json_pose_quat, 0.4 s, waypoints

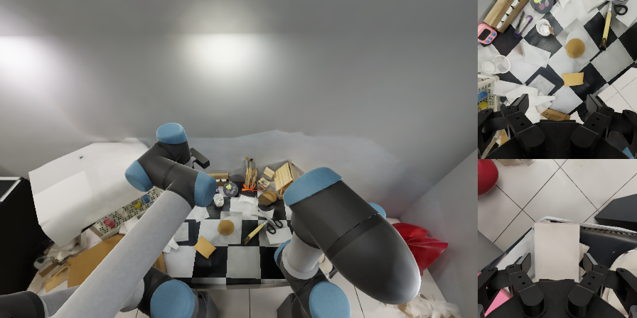R 250 -415 26, 0 0 -100, -71 70 0, 78. L 328 219 301, -3 0 -100, -68 -73 3, 85. Camera -102 21 962, 68 2 -74, 2 -100 -1
{"right": {"position": [0.250, -0.415, 0.026], "rotation": [0.001, 0.386, -0.922, -0.001], "gripper": 0.078}, "left": {"position": [0.328, 0.219, 0.301], "rotation": [0.008, 0.930, -0.366, -0.015], "gripper": 0.085}}

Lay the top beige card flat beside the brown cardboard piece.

{"right": {"gripper": 0.052}, "left": {"position": [0.327, 0.219, 0.301]}}
